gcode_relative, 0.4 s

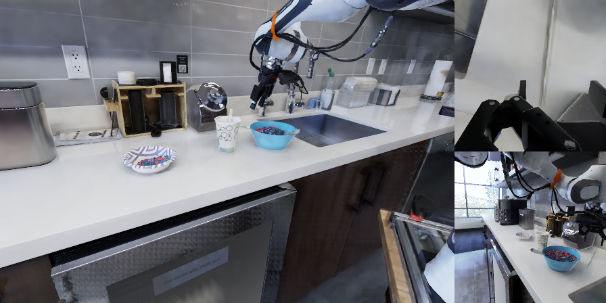R 613 -469 106, 30 -4 -95, 16 99 0, 70. Camera 299 479 325, 39 -83 -40, -90 -44 4

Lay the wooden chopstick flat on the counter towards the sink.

G91 G1 X-0.4 Y-0.3 Z-0.9 A-0.3 B0.1 C0.1 S70.0
